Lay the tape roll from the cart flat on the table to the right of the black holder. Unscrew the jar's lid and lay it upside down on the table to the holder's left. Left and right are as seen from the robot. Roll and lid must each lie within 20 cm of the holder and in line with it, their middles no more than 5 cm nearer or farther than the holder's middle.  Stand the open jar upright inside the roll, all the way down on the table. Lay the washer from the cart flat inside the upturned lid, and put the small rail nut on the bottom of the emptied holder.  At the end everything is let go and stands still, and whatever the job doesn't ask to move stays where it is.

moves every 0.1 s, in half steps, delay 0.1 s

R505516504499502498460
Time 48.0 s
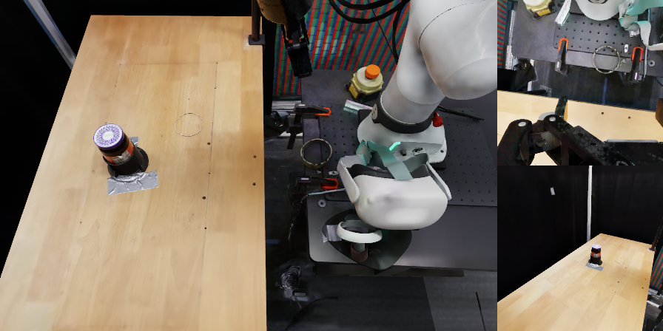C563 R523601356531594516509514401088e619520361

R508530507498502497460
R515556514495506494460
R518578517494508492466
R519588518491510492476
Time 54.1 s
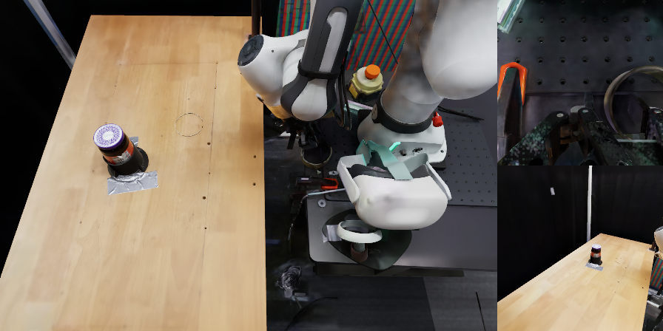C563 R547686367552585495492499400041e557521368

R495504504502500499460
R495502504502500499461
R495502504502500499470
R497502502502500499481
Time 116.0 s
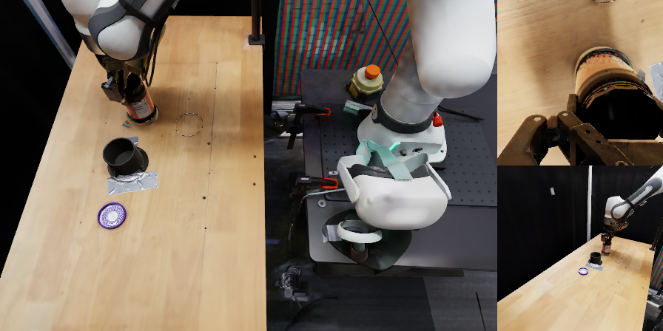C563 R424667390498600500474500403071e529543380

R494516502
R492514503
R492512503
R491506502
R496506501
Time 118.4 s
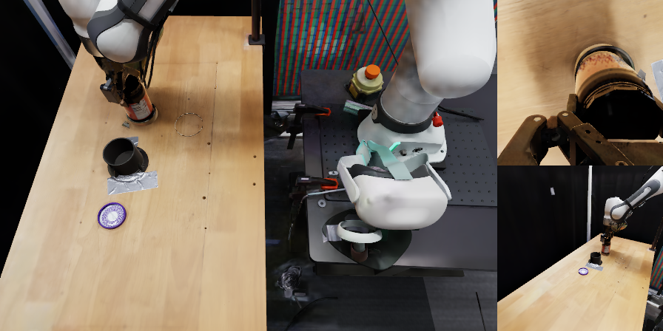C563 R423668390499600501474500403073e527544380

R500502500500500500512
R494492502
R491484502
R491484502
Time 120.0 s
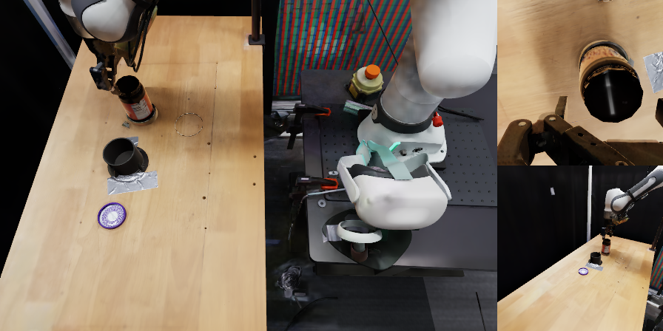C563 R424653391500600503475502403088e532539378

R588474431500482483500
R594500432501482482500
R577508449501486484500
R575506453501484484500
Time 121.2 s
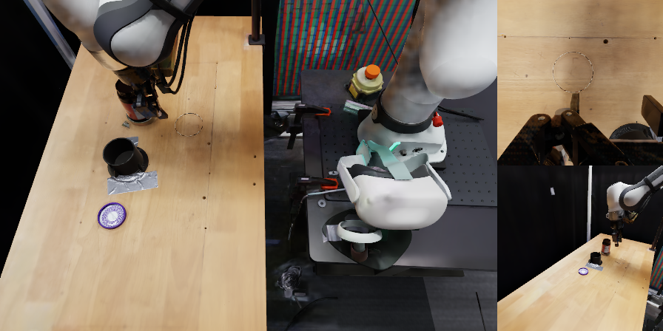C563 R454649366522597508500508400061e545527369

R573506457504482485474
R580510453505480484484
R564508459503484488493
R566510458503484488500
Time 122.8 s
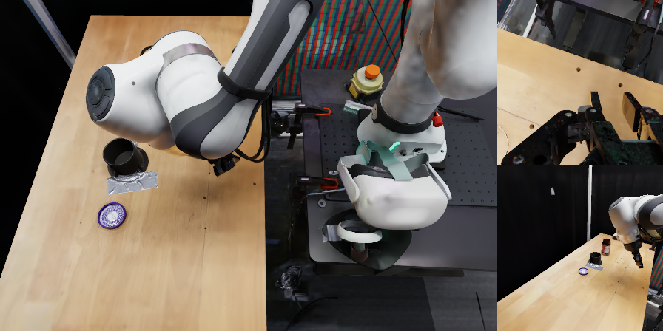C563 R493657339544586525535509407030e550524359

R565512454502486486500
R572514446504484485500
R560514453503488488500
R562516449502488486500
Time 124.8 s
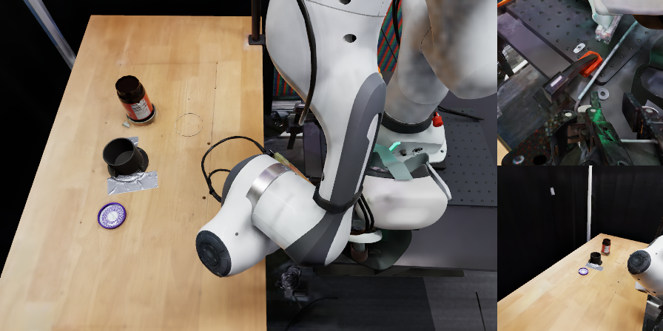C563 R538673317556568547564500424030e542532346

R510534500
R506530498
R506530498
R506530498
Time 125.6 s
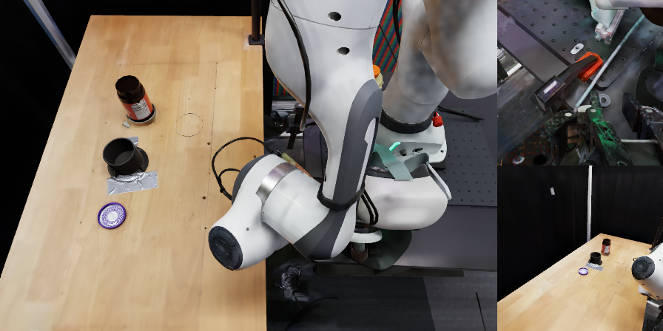C563 R541678320557568547564499423030e540533346

R498518491
R497516490
R498512491
R499508496
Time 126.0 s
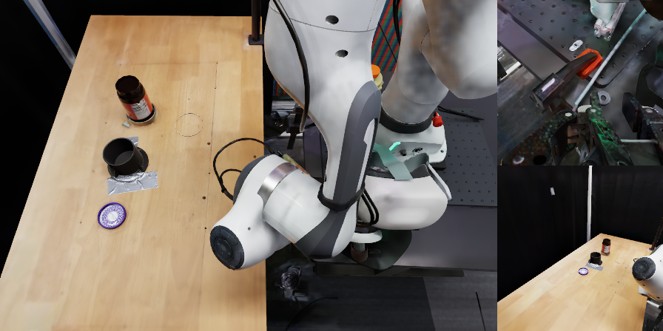C563 R541679320556569546564500423030e540534346

R500504497
hold
hold
hold
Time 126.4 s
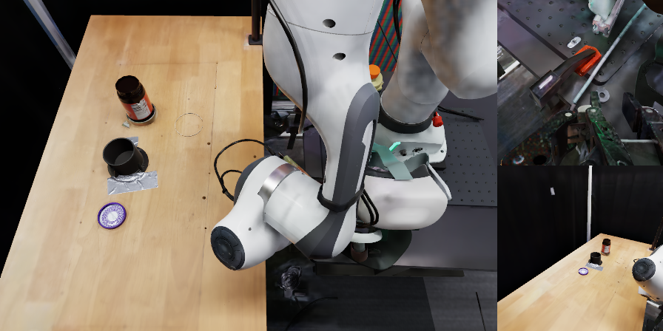C563 R541680319556569546563500422030e539534346

hold
R502508503
R509518508
R515528514
R522534519
R522532519
R519528516
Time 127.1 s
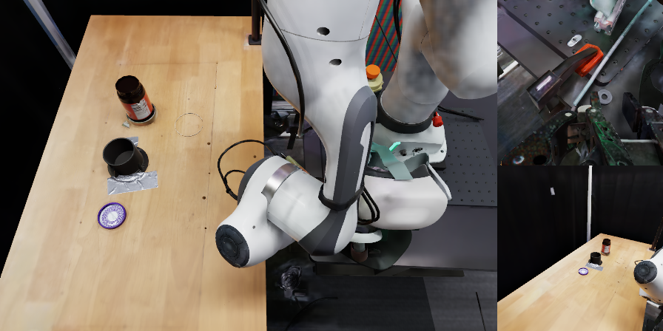C563 R543684321556569545563500422030e538535346

R517522512
R513518510
R510514507
R509512508
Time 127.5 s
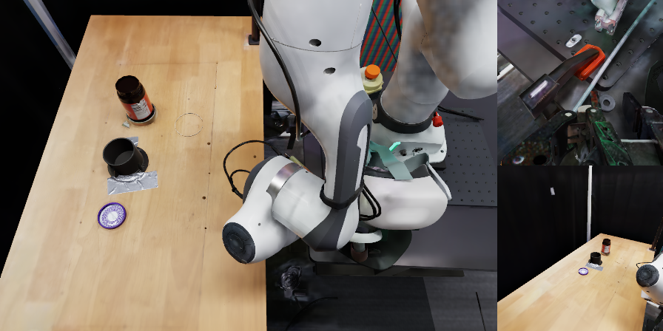C563 R545687323556569545563500422030e536537346

R510512510
R511512512
R509508508
R506506505
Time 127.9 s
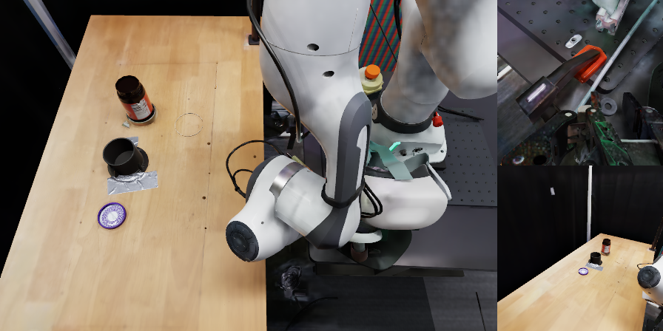C563 R547689324556569545563500422030e535537345

R504502502
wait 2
R501506502
R501512502
R501514502
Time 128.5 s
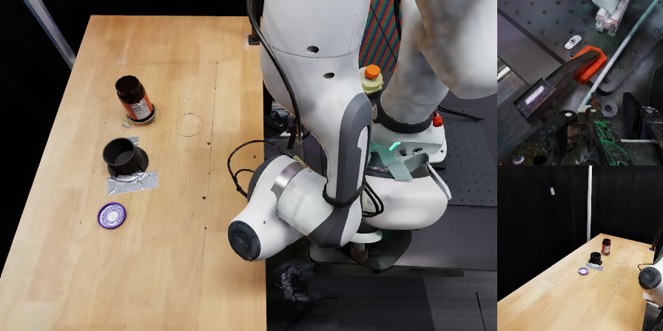C563 R547689324556569545563500422030e535538345

R501516502
R501514502
R500514500
R500514500
R500514500
R500512500500500500470
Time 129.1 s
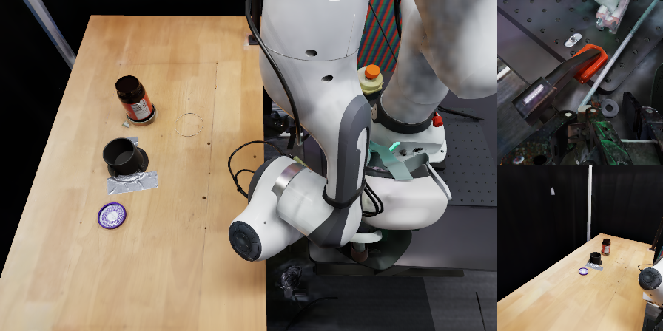C563 R547690324556569546563500422030e535538345

R500510500500500500470
R500510500500500500472
R500512500500500500481
R500512500500500500481
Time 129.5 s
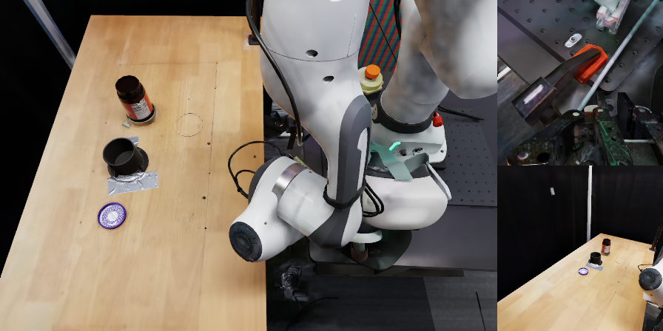C563 R547690324556569546563500423019e535538345

R500512500500500500481
R500512500
R500512500
R500512500
R500512500
R497504500
R496496501
R493486500
R489476498
R482462493
R476448488
R465426476
R456408465
R440388450498500494490
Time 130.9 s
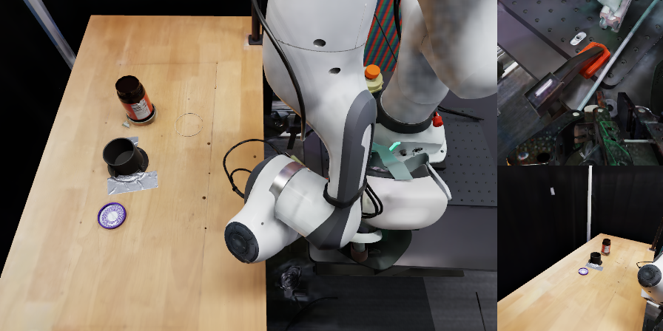C563 R543686323554571546564502423019e538536345

R428374441497498492490
R420390450497492492490
R416412461496486491490
R420438473496482491490
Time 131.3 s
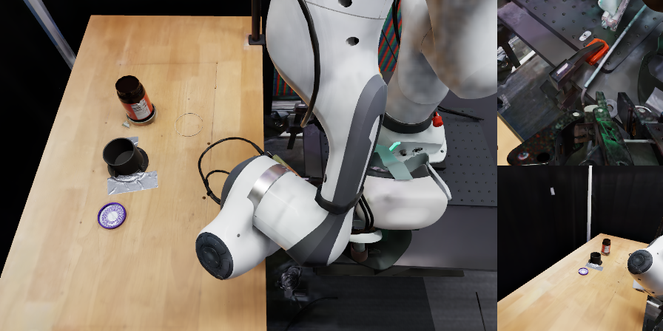C563 R532672316551571548566503425019e542532346

R416460485497476490490
R410478493498470491490
R405488497500466490490
R428494497500474490490
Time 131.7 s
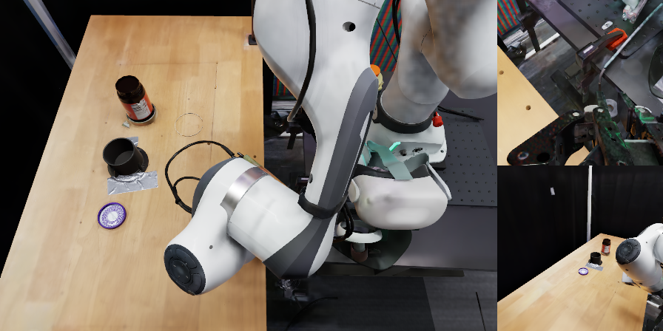C563 R519667314545573552574502433019e541533345

R425496497500474490490
R418494497500470490490
R406492498500466490490
R423490498500474490490
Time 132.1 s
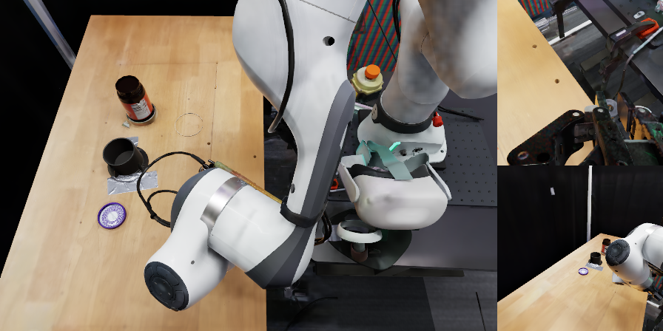C563 R507668313537573557583502444019e537536344

R422492496501474492490
R416492498501472492490
R406492498501468492490
R424492499501474492490
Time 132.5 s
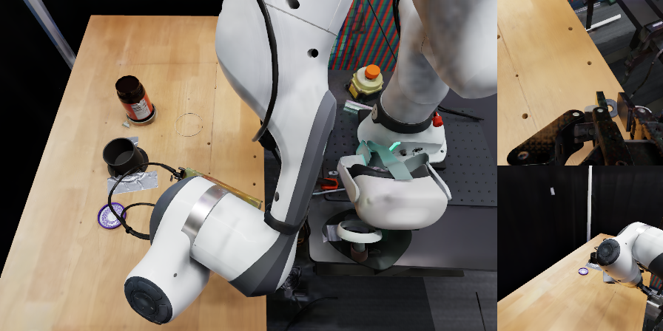C563 R495668313529574561590502456019e534540342

R422492499501474492490
R416492501501472492490
R406492501501468492490
R426492501503474490490
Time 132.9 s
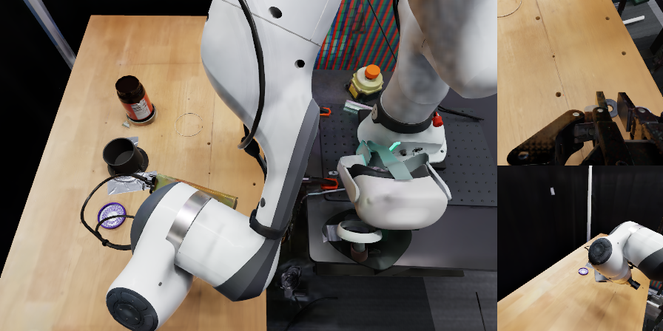C563 R482668313519575563595501469019e532543341

R423494501501474492490
R417494500501472492490
R404494499502470493490
R422496499502476493490
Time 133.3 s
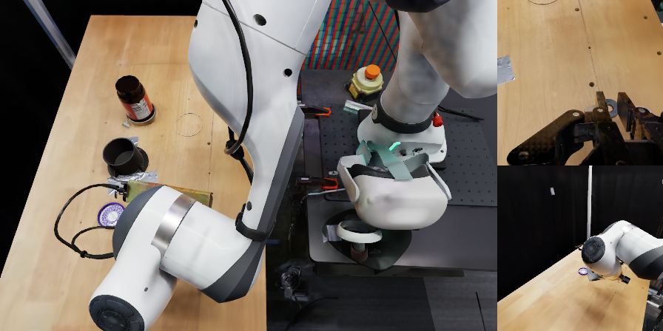C563 R471667313510575565599501483019e529546340

R419498499500474493490
R413500498500472493490
R400500497498468494490
R418502497498476494490
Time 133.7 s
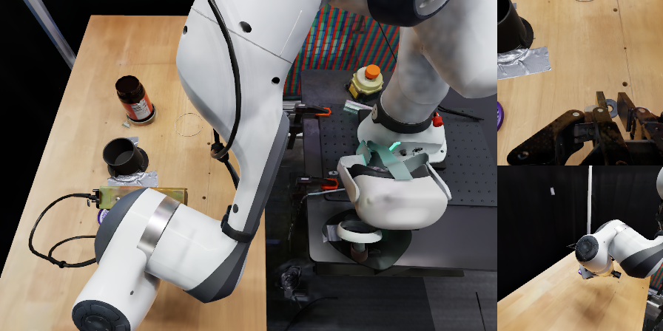C563 R459667313502575567600501497019e527549339

R415504497498474494490
R409504496496472495490
R398504497498468497490
R417504500499474496490
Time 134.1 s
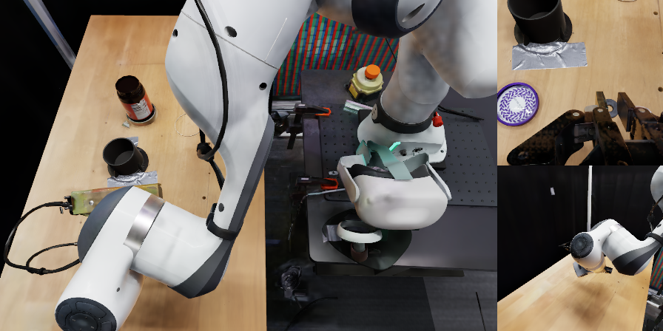C563 R447667313492575565599501511019e525552339

R417512503499476496490
R412522503498478494490
R404528505498478494490
R407540510498484494490
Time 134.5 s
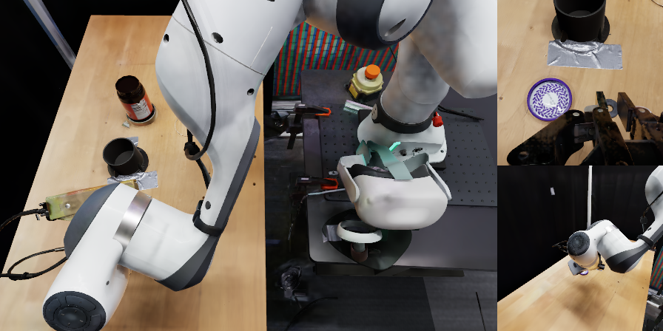C563 R435668313484576563597501523019e523556338

R418548511499488496490
R431550512499494496490
R444546509499496496490
R452538509
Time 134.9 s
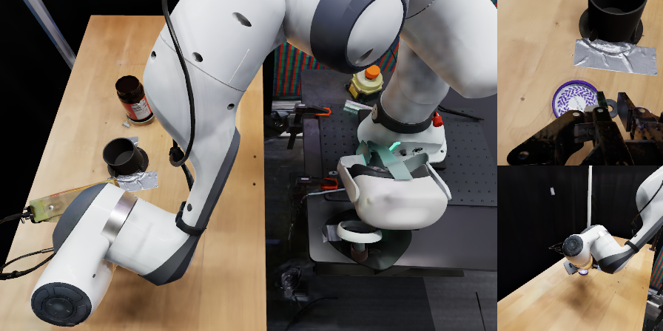C563 R426674314481576562596501528019e519563338

R459528506
R465520506
R469516506
R472516506
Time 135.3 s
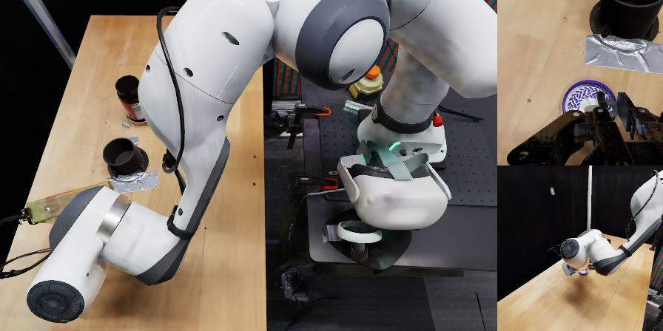C563 R422678315481576562596501529019e517568337

R472516506
R473518508
R473516508
R478512507
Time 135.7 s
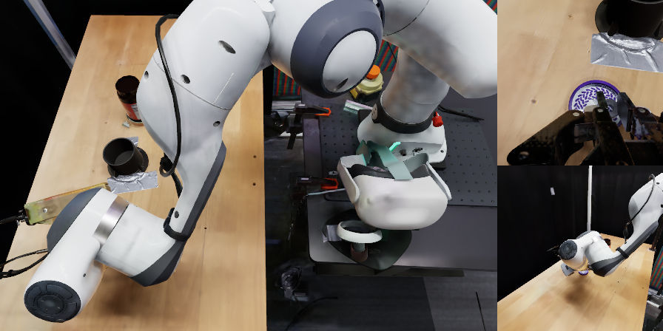C563 R420680315481576562596501529019e516571337

R482508506
R485504506
R486502505
R488500507
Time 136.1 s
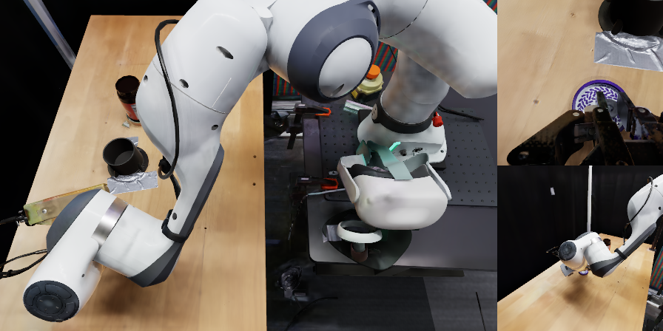C563 R419681315481576562596501529019e516572337

R488502507
R490502507
R494504505
hold
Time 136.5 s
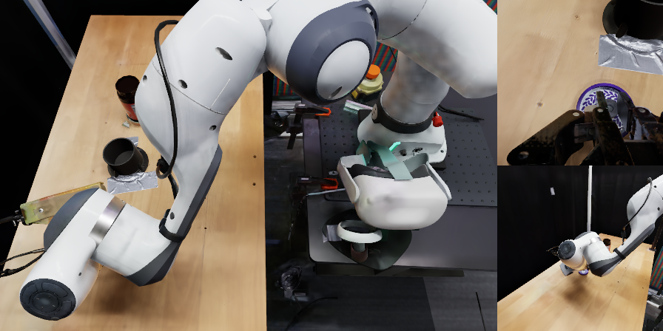C563 R417681316481576562596500530019e515573337

hold
R504500499
R504498499
R506496501
